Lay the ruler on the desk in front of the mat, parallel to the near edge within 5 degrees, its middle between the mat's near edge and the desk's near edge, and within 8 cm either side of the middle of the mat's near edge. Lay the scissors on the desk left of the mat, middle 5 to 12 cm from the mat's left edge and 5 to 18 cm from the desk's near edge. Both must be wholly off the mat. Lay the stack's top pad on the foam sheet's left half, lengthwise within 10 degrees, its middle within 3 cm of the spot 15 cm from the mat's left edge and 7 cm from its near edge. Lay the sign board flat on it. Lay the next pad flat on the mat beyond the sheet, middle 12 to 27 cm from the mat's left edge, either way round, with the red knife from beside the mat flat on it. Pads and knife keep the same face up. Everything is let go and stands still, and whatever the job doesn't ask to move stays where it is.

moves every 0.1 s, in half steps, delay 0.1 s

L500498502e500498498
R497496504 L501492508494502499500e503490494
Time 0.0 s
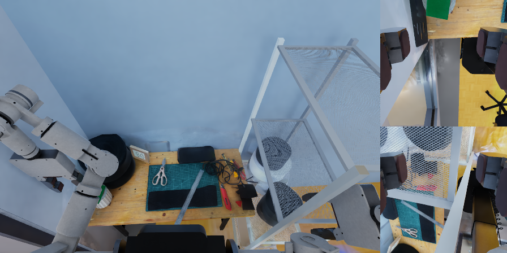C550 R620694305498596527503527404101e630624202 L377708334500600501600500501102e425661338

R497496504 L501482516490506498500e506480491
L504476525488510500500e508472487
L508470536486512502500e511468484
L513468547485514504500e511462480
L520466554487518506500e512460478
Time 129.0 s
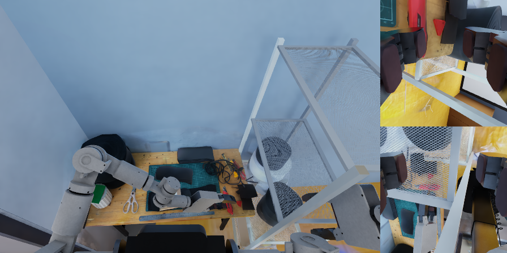C550 R620694305498596527503527404101e630624202 L560780343578560518558420515063e412663346

L490506472498508500500
L492504474498506500500
L492504476500506500500
L494502477500508500500
L493502479500506500500
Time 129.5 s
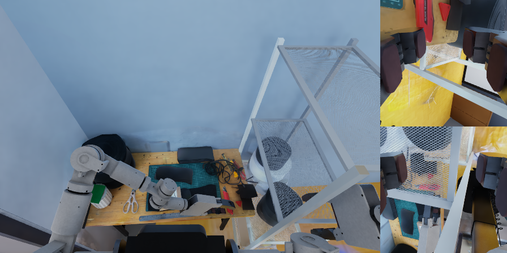C550 R620694305498596527503527404101e630624202 L558781336580560511558420512063e409665346

L496502489e489512504
L496502487500504500500e489512504
L497502483
L494502485498504500500
L494504487498506500500
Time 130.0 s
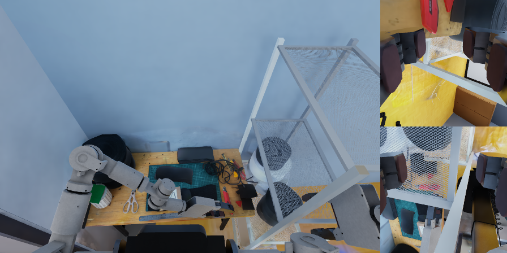C550 R620694305498596527503527404101e630624202 L556782332580560509559420509063e408666347

L496502489
L495502491500502500500
L498502489
L497502491500504500500
L497502491
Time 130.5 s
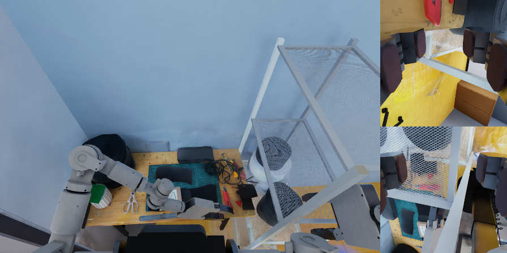C550 R620694305498596527503527404101e630624202 L555783329580560505559420508063e407666347

L497500493e489514504
L497500493500502500500e489516504
L499502494
L499502496
L499500496500502500500
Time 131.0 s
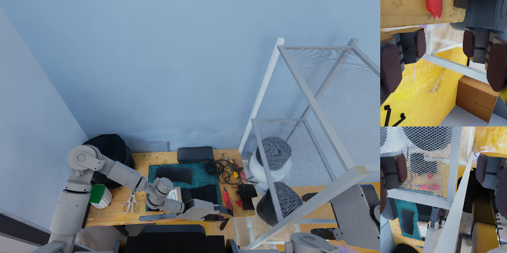C550 R620694305498596527503527404101e630624202 L554783327580560504559420507063e405668348

L499500496
L499502496
L499502496
L499500494500502500500
L499500496
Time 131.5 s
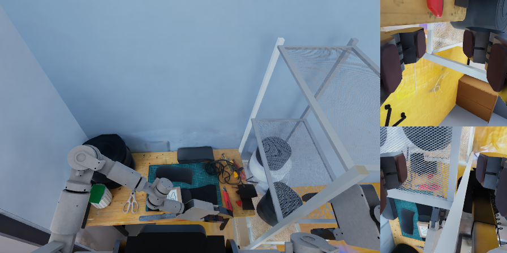C550 R620694305498596527503527404101e630624202 L554783326580560503559420506063e405668348

L499500496e491510503
L499500496500502498500e491512503
L499502496
L499502496
hold
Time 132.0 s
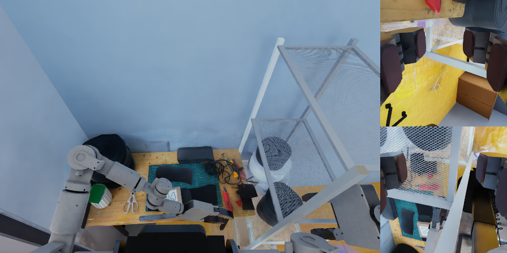C550 R620694305498596527503527404101e630624202 L554783325581559502559419505063e404669348

hold
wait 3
L500496510
L502494523500498502500
L503492529502496502500
L503492529e498492498
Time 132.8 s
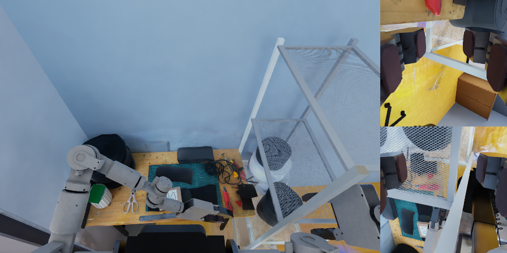C550 R620694305498596527503527404101e630624202 L554782327581559502559419506063e404667348

L502492527500496500500e494496499
L501490531
L502492527500496500500
L502492527
L504494525500496500500
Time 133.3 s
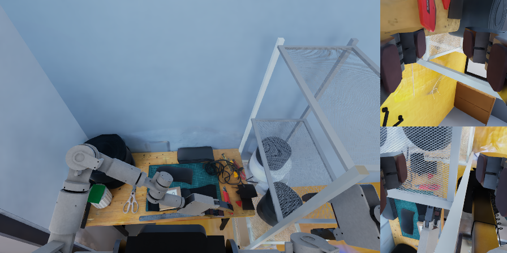C550 R620694305498596527503527404101e630624202 L555780334580559505559420508063e404664347

L503498529502494500500
L503498529
L504498527500496500500
L501498531500494500500
L502498527
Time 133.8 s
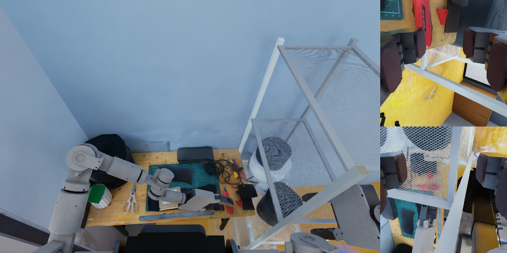C550 R620694305498596527503527404101e630624202 L556779341580559509559420510063e405662347

L503498529500496500500
L504498527502494500500
L502500525502494500500
L504500527
L503500529500496502500
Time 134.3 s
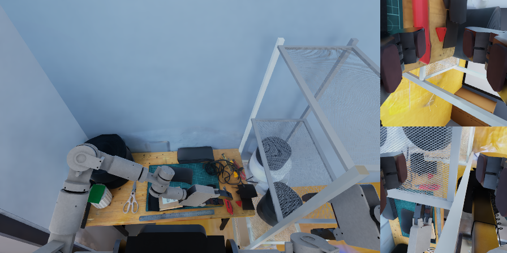C550 R620694305498596527503527404101e630624202 L556779349579559513558420512063e406662346

L501502529500494502500
L503500529500494500500e495512503
L503502529e495514505
L502502527500494500500
L502502527500494500500
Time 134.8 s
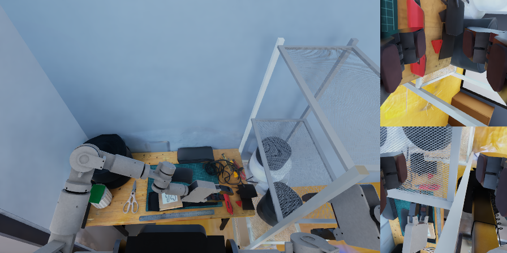C550 R620694305498596527503527404101e630624202 L557779356578560517558420514063e407661346

L504502525500496500500e511494496
L503500529502496500500
L501500529502494500500
L502500527
L504502527500496500500e513492496
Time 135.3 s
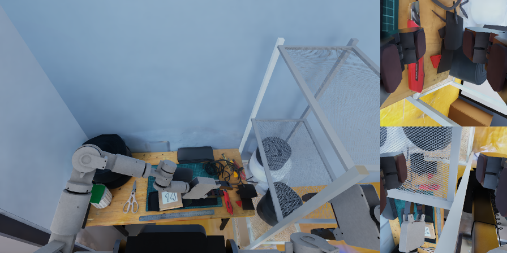C550 R620694305498596527503527404101e630624202 L558780363577560520558420517063e408662346

L503502529500494502500
L503500529
L502500527500496500500e502506500
L502504527502494500500e495520507
L504510525500494500500
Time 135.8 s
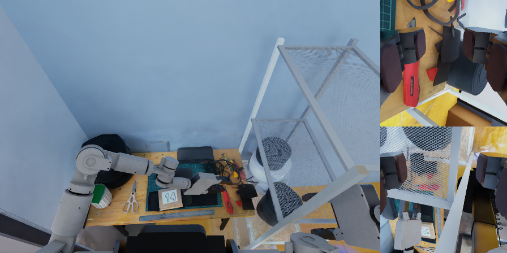C550 R620694305498596527503527404101e630624202 L558780371576561524558420519063e412660345

L504510525500496500500
L504510527500496500500
L504512527500494500500
L501508516e499516504
L502514500
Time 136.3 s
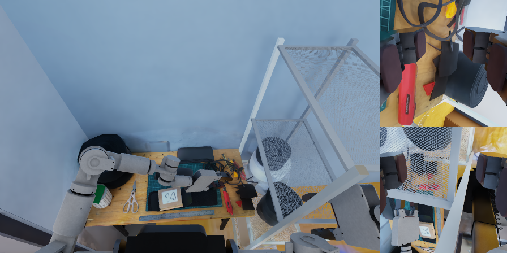C550 R620694305498596527503527404101e630624202 L559782378575560528557420521063e413664345

L503524494
L503522494
L504510487
L508502477
L511500471
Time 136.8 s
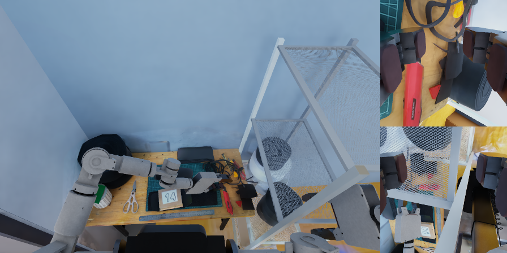C550 R620694305498596527503527404101e630624202 L560786376574561528557420521063e412670347

L511500471
L511500471
L510500473
L511500471
L511500471
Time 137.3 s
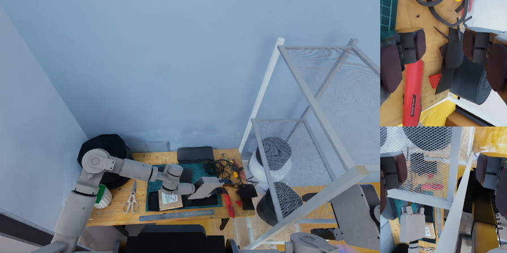C550 R620694305498596527503527404101e630624202 L562786369574561528557420521063e413674347

L510500473
L510500475
L507500483e515490496
L507500485e515488494
L507500483
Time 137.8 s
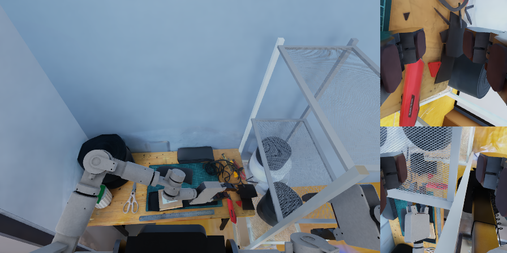C550 R620694305498596527503527404101e630624202 L565787363575560528556420522063e414676347

L507500483
L504500490
L500494498
L497488506e505472495
L497480506e505462493
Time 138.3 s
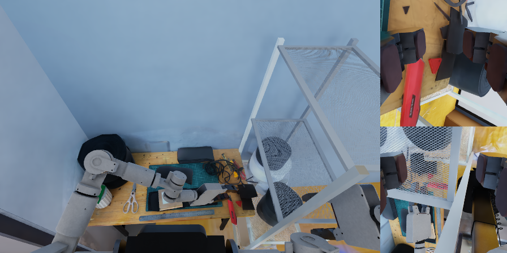C550 R620694305498596527503527404101e630624202 L565786361575561528556420522063e416675347

L499472506
L499470504
L499474504
L500488502
hold
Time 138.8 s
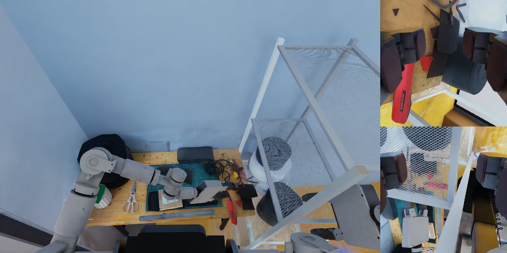C550 R620694305498596527503527404101e630624202 L565780362574561528556421522063e416667345

hold
hold
L496500489500504500500
L492502476500506500500
L490504474500506500500
L490504474500506500500
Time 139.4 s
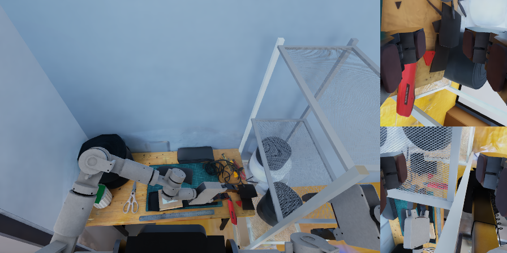C550 R620694305498596527503527404101e630624202 L564780359575561526557421520063e415666346

L490502476498506500500
L490502474498506500500e494488499
L489504478500506500500
L491504478500506502500
L490504476500506502500
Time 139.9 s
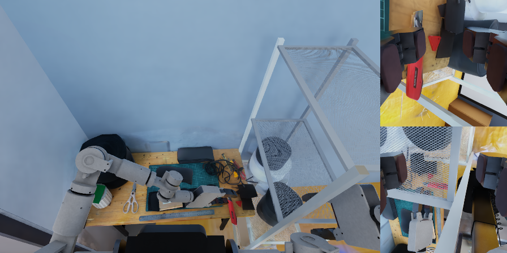C550 R620694305498596527503527404101e630624202 L562781351577561520558421518063e413665346

L490502474500506500500e485504504
L491504470500508500500
L490502474500506500500
L490504474498506500500
L491502478498506500500
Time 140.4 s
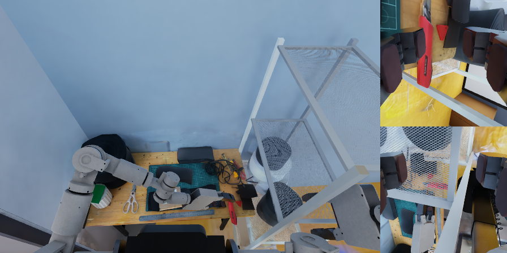C550 R620694305498596527503527404101e630624202 L559781345577561516560421514063e411664346

L491504478500506500500
L490504476500506500500
L490504474500506500500
L490504474500506500500
L490504474498506500500
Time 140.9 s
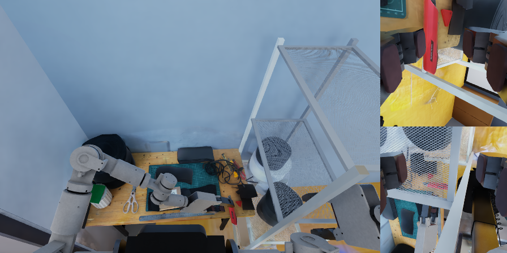C550 R620694305498596527503527404101e630624202 L557782339578561511560421511063e408664347

L492502476498506500500
L491502478500506500500
L494502487
L496502489500504500500
L494502485
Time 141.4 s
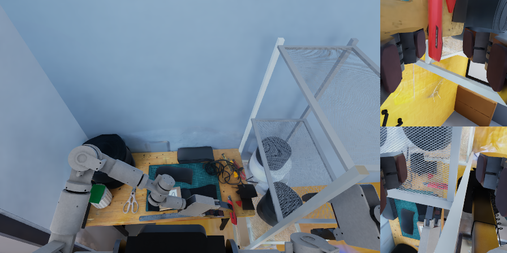C550 R620694305498596527503527404101e630624202 L555783333579561507560421509063e407664347

L492502485500504500500e489508504
L494502485
L496502489498502500500
L496502487
L495502491500504500500
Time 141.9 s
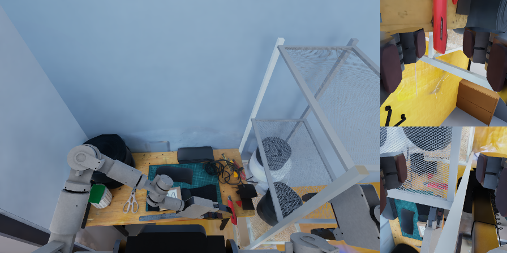C550 R620694305498596527503527404101e630624202 L553783330579561504561421508063e405665347

L497500491
L497500493
L497502491
L497502493500502500500
L497500493
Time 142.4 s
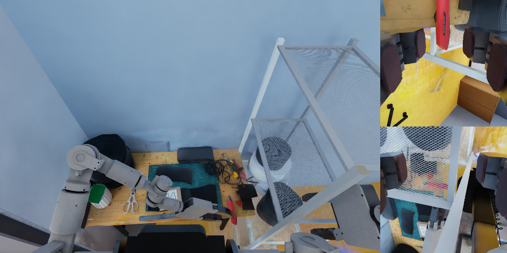C550 R620694305498596527503527404101e630624202 L552784328579561503561421507063e404666347

L497500495
L499500496500502500500
L499500496
L499502496e491512503
L499502496e489514504
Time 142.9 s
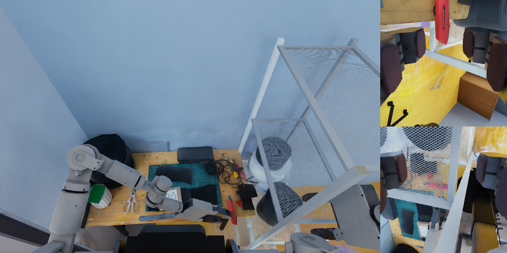C550 R620694305498596527503527404101e630624202 L552784326579561502561421506063e404666348

L499500494498502500500
L499500496
L498502498e493506503
L499500496
L499500496
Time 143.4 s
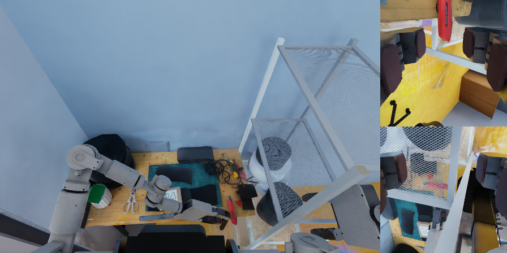C550 R620694305498596527503527404101e630624202 L551784325579561501561421505063e403667348

L499500496
L498500498500502500500
hold
hold
hold
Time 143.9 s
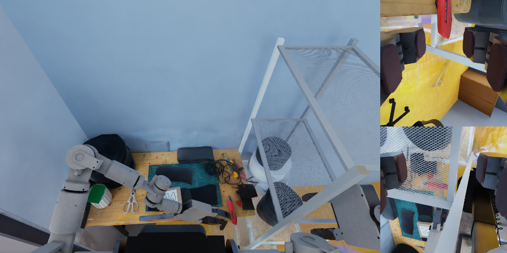C550 R620694305498596527503527404101e630624202 L551784323580561499561421505063e401670348

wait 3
L508510499502498490500
L514520500504496478500
L515522492500494476500
L515524494500494476500
L515524494502496474500
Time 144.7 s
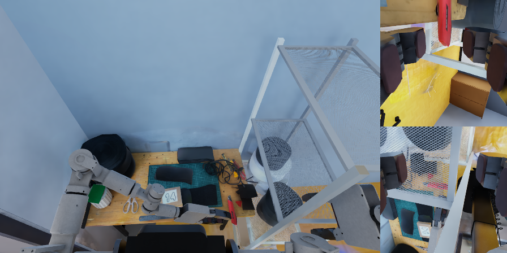C550 R620694305498596527503527404101e630624202 L554787325587549504549413504063e392694349

L513526494500494476500
L515524496501496484494
L521520497500498490494
L522516500500496490500
L520514499500498490500
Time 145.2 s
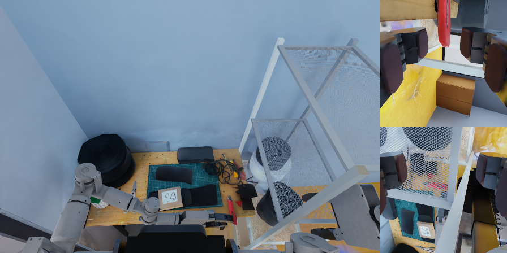C550 R620694305498596527503527404101e630624202 L559792325594533508533406503057e384722343

L515512496501500494500
L514508500
L516506501
L516506499
L516504501
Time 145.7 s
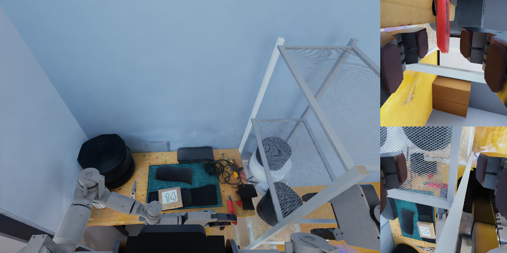C550 R620694305498596527503527404101e630624202 L563794325595530509530404502056e386729339

L514504500e525488508
L512504500e525484508
L506502499
L502498498500500500466
L500496500498500500464
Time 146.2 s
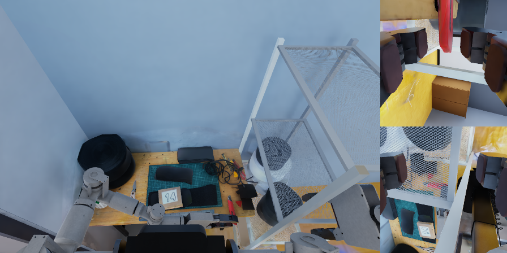C550 R620694305498596527503527404101e630624202 L566796324595530508530405503042e391728340

L500494500498500500495
L500494500e515478510
L500494500e518474513
L501492496
L500482498
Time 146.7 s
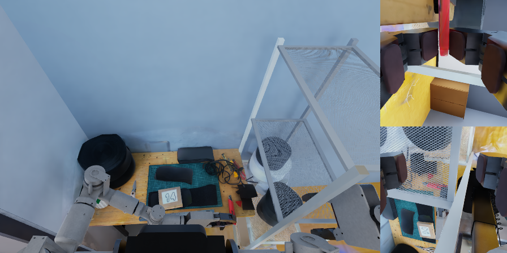C550 R620694305498596527503527404101e630624202 L566794325595529509529404504020e392724342

L500474500
L500480500
L500490500e513478508
Le513484506
hold
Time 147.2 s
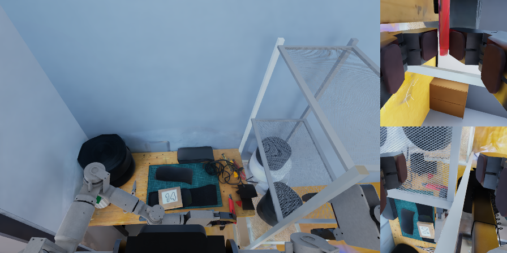C550 R620694305498596527503527404101e630624202 L566790325595530509529404505020e394719344

hold
hold
L503494509500498500500
L503486519500496502500
L502484523500494502500
L504484523500494502500
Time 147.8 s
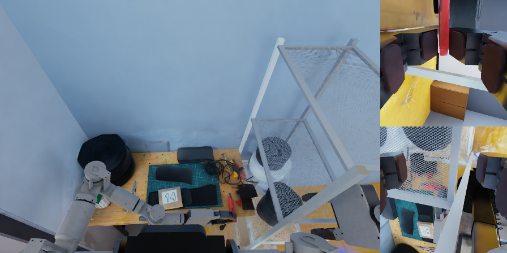C550 R620694305498596527503527404101e630624202 L566789327595531510530405505020e395716345

L504484523498496502500e520460511
L504482525498496502500e520456511
L502482525500496502500
L501486516500496500500
L499490520500494502500
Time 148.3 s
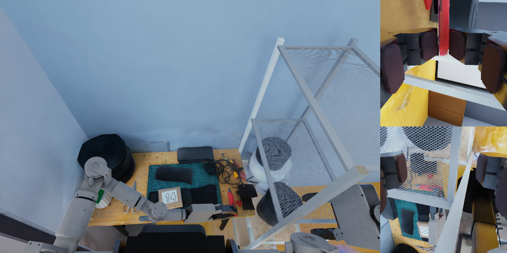C550 R620694305498596527503527404101e630624202 L567785334594532515531405508020e399707348

L498494524497494504500e519466505
L497492528498494502500
L498494526498492502500
L498494526498492502500e516472503
L496494526497494504500e518466503
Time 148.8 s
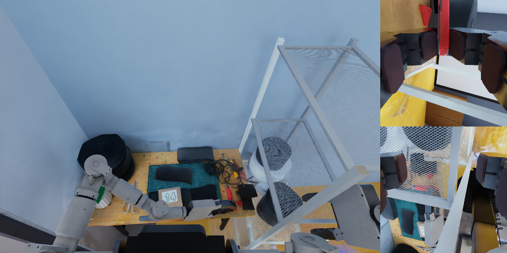C550 R620694305498596527503527404101e630624202 L566783341592534520532406513020e402702348

L496494526499494504500
L498494522500494502500
L498494522498494502500
L496494526498492502500
L496494528498492502500
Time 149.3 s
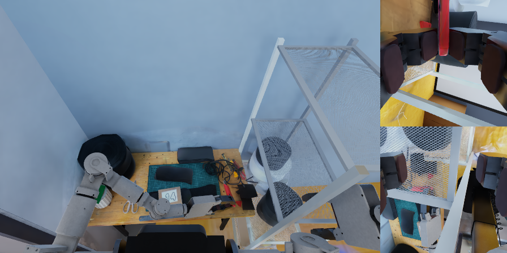C550 R620694305498596527503527404101e630624202 L565782347589537525534407516020e405695349

L498494526497494504500e516468501
L497494528497492504500e518464499
L497494528498492502500
L496494526498494502500
L496494524500494502500
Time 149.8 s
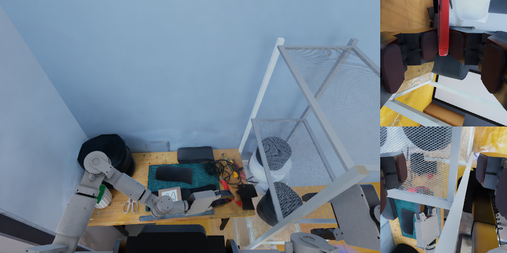C550 R620694305498596527503527404101e630624202 L564781354587540530535409521020e408689349

L496494524500492502500
L496496524497492504500
L494496525497492504500e512470498
L493494529498492502500
L496494528498492502500
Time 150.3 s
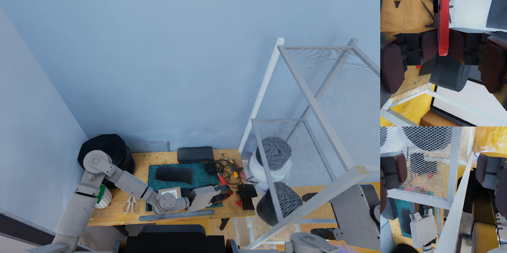C550 R620694305498596527503527404101e630624202 L562780361583543535536410525020e410684349

L496494528497492504500
L494494527497492504500
L494494523498494502500
L494496521498494502500
L490496525498492502500
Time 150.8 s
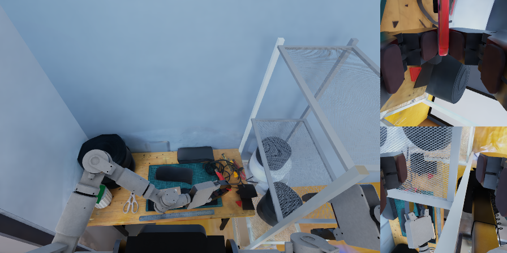C550 R620694305498596527503527404101e630624202 L561779368579546540536412530020e412679348

L490496525497490504500
L490496525497490504500e515470494
L490494525497492504500
L488496526497492504500
L489494529498490502500
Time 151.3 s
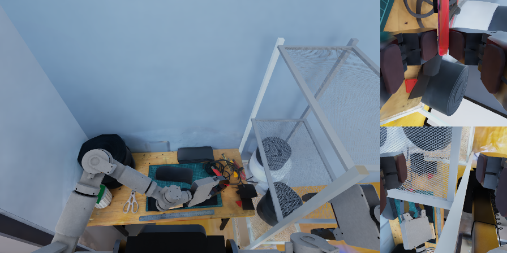C550 R620694305498596527503527404101e630624202 L558778374574549545536414536020e415673347

L493496515498494502500
L492498515498494502500
L487498520498492502500
L484498524497490504500
L484496524497490504500
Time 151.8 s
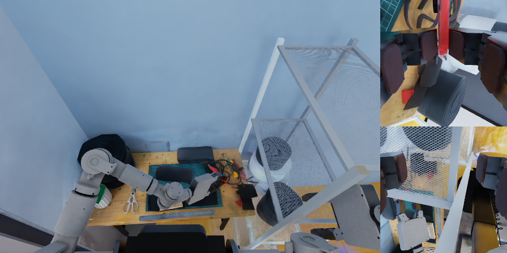C550 R620694305498596527503527404101e630624202 L554778379570552549535415541020e416670346

L484496522497490504500
L484498522495490503500
L487496520497492504500
L485496520498492502500
L481498519497492504500
